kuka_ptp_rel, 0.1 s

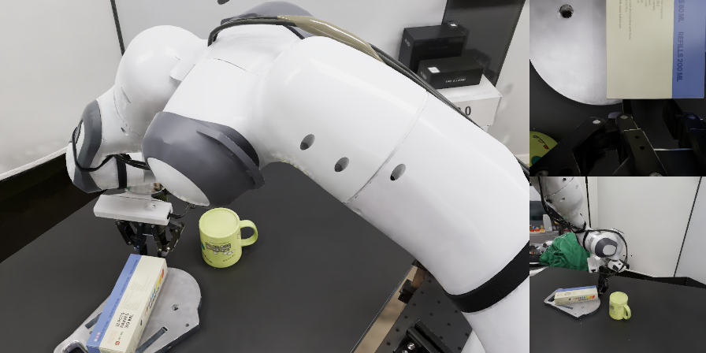R joints 11 65 -22 -84 45 129 30, 635 -39 39, -14 24 -96, 90 44 -2, 34. Camera 58 344 851, 45 -59 -67, -80 -60 0

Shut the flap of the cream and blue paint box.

PTP_REL {A1 0.05, A2 0.03, A3 -0.06, A4 0.07, A5 -0.05, A6 -0.12, A7 0.12}
GRIP(34.9)
